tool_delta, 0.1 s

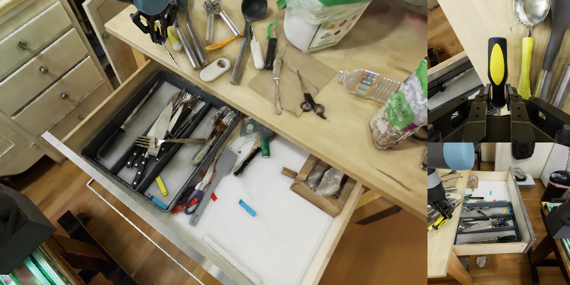R -158 562 633, -2 100 -5, 88 4 47, 20. Camera 833, 0 89 45, 100 0 0

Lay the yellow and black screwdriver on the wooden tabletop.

R613485494495504498480
